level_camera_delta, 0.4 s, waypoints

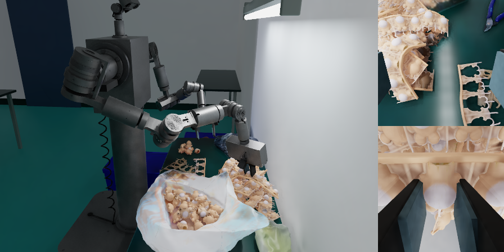R 246 568 1023, 24 95 20, -72 4 69, 21. L 83 525 1304, 8 67 -74, -96 26 12, 73. Camera 715, 0 34 94, 100 0 0

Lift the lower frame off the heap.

R467450505501461500479 L500500500500500500499
